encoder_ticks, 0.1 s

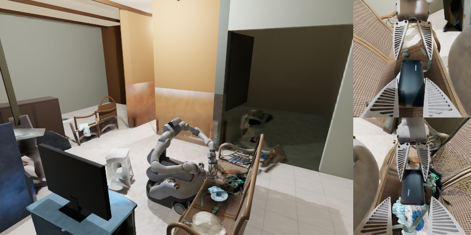R joints -53 -62 -15 -125 8 -13 50, 440 -63 174, 29 71 -65, 91 0 42, 92. L joints 40 66 32 -123 -13 11 -41, 448 24 168, 28 -74 -61, -91 0 -42, 64. Camera 887 -1717 1359, -43 85 -30, 89 45 0
1444,1338,1882,622,2137,1903,2611,92,2504,2795,2414,648,1903,2169,1587,64

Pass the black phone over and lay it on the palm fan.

1484,1371,1836,612,2109,1866,2607,88,2504,2795,2414,648,1903,2169,1587,23
